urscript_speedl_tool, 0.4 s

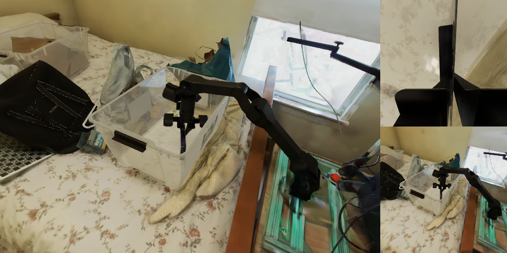R 23 586 647, -2 100 1, 100 2 5, 1. Camera 703, 5 64 76, 100 -8 0

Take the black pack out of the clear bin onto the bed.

speedl(in_tool([0.017, -0.033, -0.111, 0.40, -0.01, 0.07]), a=5)
rq_move(255)
